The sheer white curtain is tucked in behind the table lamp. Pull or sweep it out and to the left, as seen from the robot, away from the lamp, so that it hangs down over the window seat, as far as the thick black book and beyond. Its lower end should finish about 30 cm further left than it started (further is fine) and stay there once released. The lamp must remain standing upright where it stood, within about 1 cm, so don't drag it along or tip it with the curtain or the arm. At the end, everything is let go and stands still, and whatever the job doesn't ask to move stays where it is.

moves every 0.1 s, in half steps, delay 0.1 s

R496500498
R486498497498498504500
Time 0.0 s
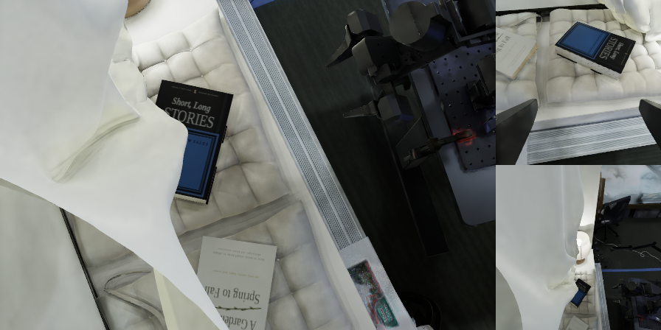C576 R535733335427565481472497596086

R473494491497498507500
R460492488497496512500
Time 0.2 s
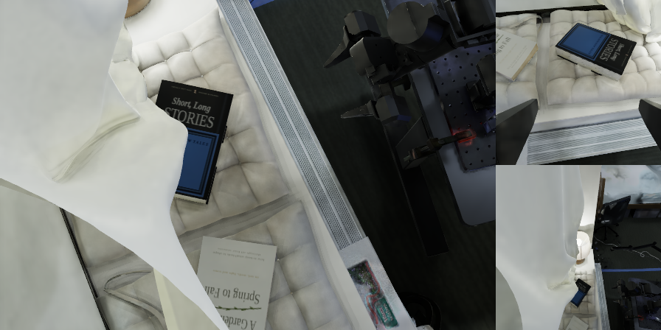C576 R533732334425563480472498596086

R446488484498494514500
R436486482497494518500
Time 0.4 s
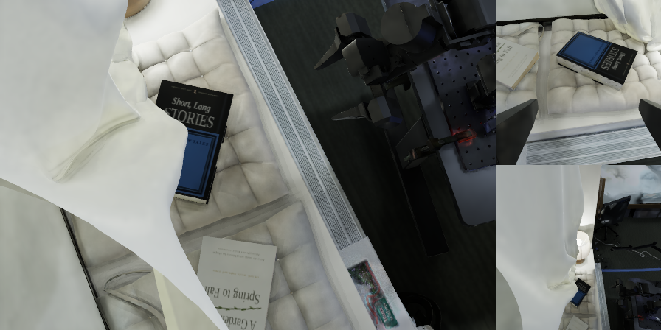C576 R527731333423560478470497595086

R428484481495492522500
R421482482496492524500
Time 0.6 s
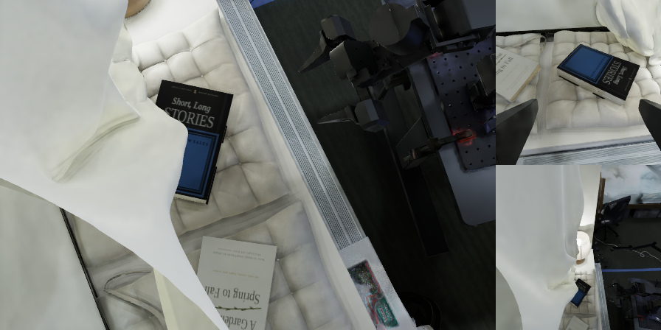C576 R520730331419553475469497595086

R418482484497492527500
R416480483497492529500
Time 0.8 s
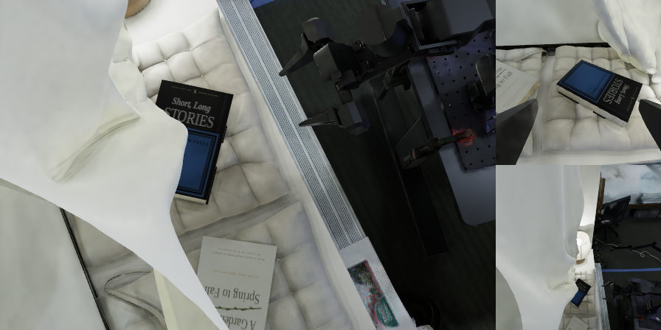C576 R512729329415545472466495594086

R416482483498490532500
R417482485500490532500
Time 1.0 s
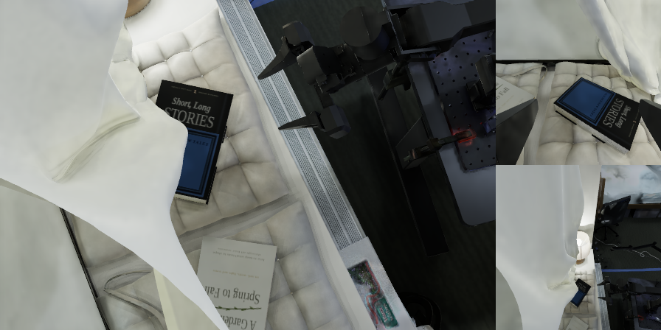C576 R503727327412536468464493593086

R421484487501490535500
R427486489501490535500
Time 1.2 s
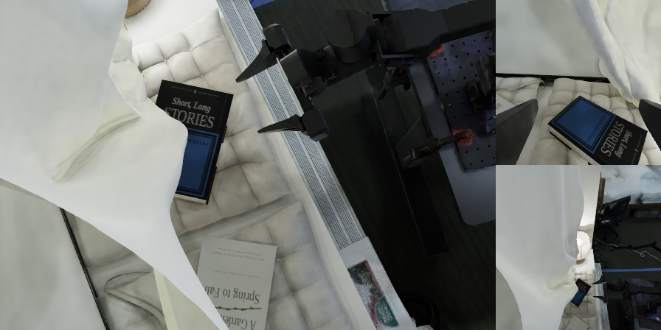C576 R495726326410526465461488591086

R431490493501492535500
R440492495503492536500
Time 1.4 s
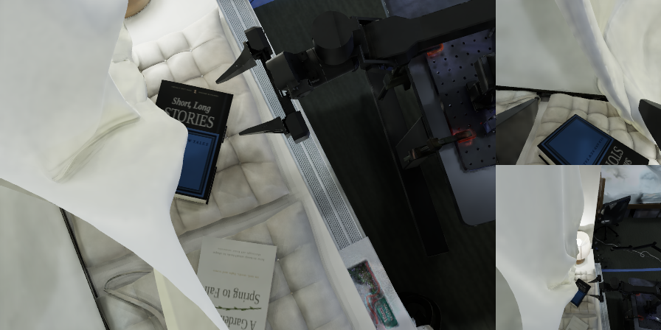C576 R488725325409514462460484590086

R447496498503492534500
R456496497505492535500
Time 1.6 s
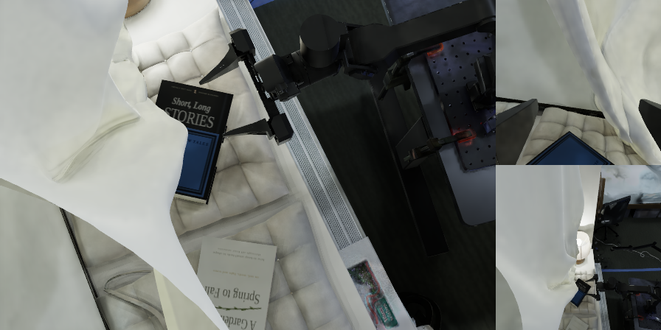C576 R482725325409504460460478589086

R463500500506494533500
R469502502506494533500
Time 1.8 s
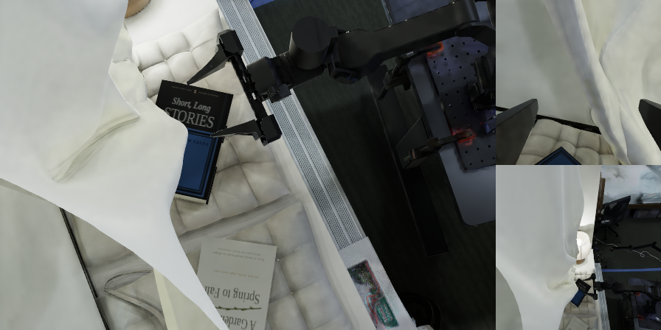C576 R478725325410494457461472587086

R477506503506496528500
R483508504505496526500
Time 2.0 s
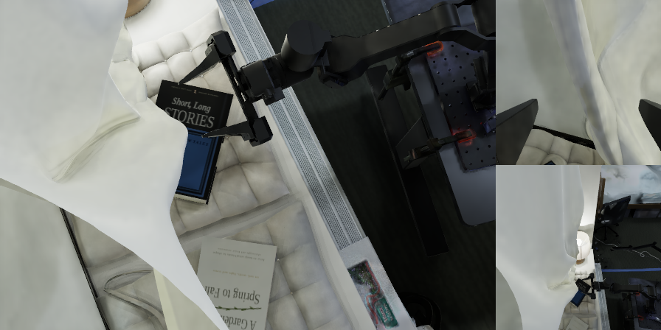C576 R475725325412485455462466586086

R488508504505498524500
R492508503504498521500
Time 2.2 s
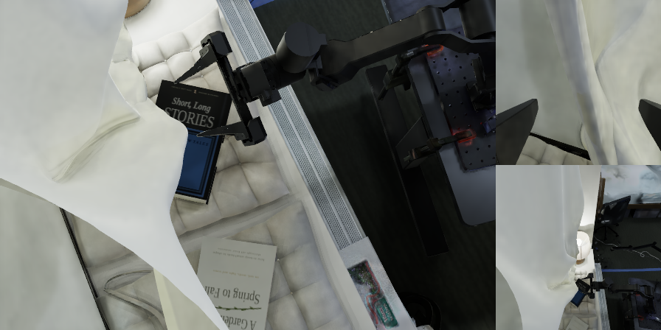C576 R474726325414479454464462585086

R495508502504498517500
R497506501503498510500
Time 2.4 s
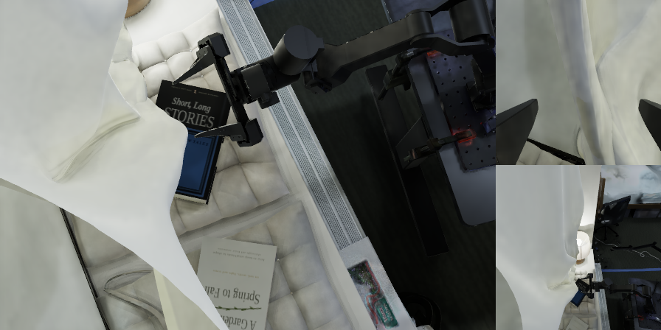C576 R473727326416474453466458584086

R497504501502500505500
hold
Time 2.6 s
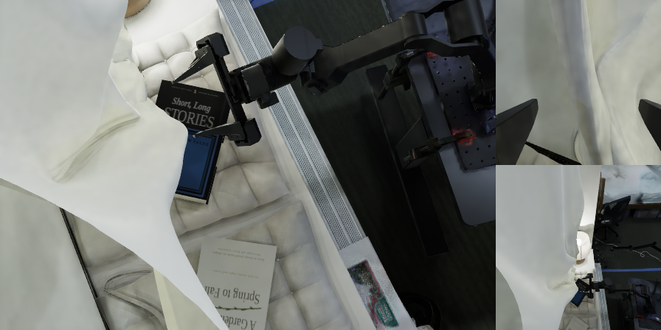C576 R473727326417472452466458584086

hold
hold
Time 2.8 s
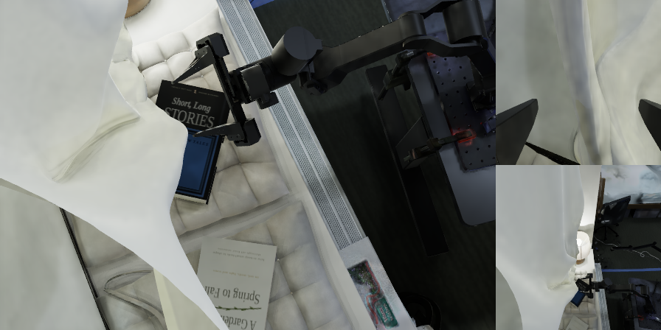C576 R473727326417472452466457584086

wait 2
R487486488
R476470475
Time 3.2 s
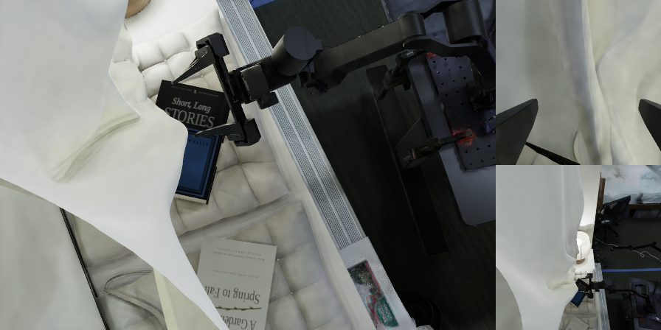C576 R472726325417472452466457584086

R470458464
R465456464
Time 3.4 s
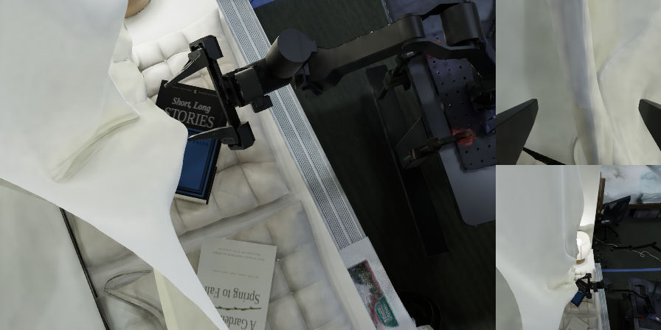C576 R469722321417472452466457584086

R468462467500500500493
R474470474500500500493
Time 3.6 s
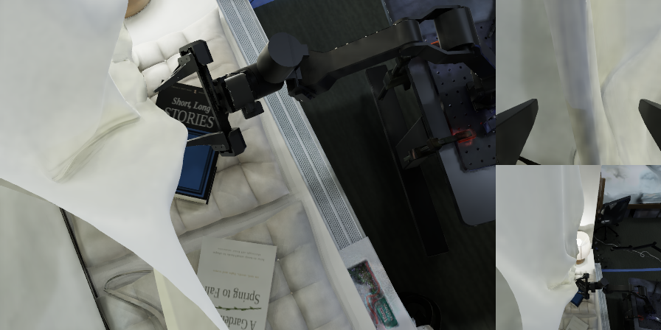C576 R465719318417472452466457584082

R482480482500498500478
R487486488500500500483
